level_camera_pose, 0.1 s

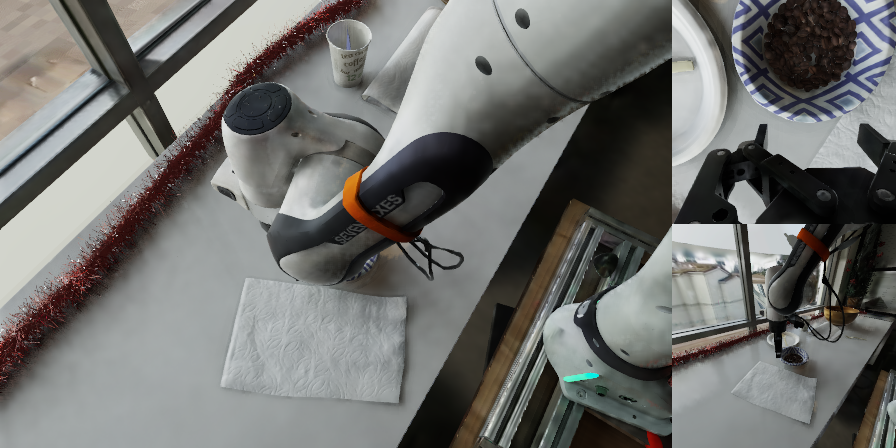R -71 681 294, 2 100 0, 32 -1 -95, 88. Camera 735, 0 90 44, 100 0 0
R482670323502600500532499405088

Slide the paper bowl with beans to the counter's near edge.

R481679322500600500535500406088
